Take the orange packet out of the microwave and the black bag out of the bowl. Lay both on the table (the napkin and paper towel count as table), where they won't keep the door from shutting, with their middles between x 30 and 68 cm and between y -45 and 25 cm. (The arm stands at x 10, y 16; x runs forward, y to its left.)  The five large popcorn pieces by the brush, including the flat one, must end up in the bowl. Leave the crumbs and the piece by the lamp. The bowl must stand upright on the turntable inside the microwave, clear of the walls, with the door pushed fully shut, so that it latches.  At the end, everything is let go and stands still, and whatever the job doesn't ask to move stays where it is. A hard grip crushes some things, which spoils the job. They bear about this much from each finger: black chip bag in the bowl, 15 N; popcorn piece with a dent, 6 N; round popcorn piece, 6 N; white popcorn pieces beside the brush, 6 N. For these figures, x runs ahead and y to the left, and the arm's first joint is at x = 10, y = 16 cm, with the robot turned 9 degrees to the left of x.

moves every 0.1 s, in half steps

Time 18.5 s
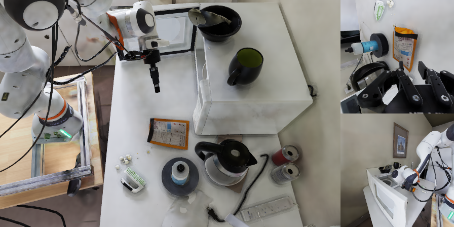C563 R487704381517568428491574567037e421574365

R521370565514492492500
R526386577511492491500
R533394586512494493500
R537398591511494494500
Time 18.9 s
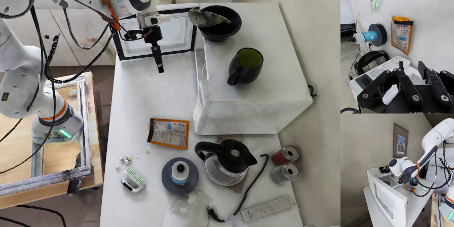C563 R492686394523573436493567574037e408569367

R538398592511496494500
R535398592508496494500
R532396592506498495500
R531398593506498495500
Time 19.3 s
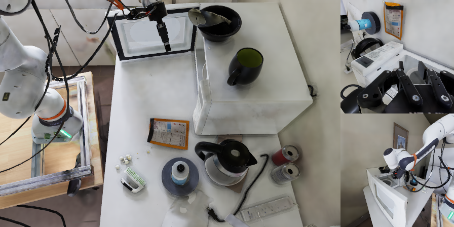C563 R500670412531578446495559581037e406569368

R532402595506500498500
R533406596507500499500
R535412598508500501500
R537414598508500501500
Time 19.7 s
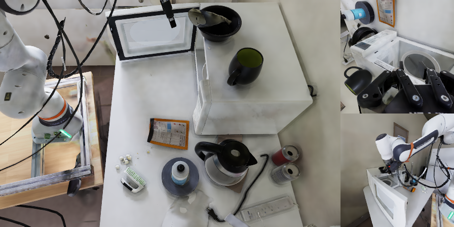C563 R506654429537580453496552585037e409570370

R542416597508500501500
R550428585506502501500
R556442573504502499500
R560454562503504500500e579550542
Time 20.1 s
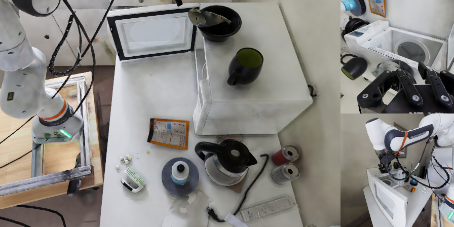C563 R512642443540582460496545589037e417574373

R547476537
R557486526500508503500
R570490521500508503500
R586490521500510503500
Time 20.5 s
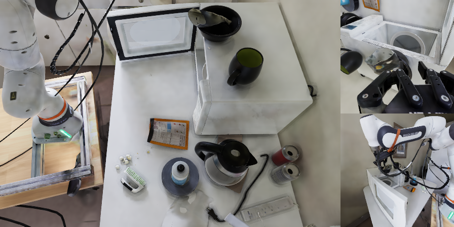C563 R520638450541584463498541591037e424579377

R567496513498508504500
R573506508498508504500
R575512501497510505500
R578512499497510505500
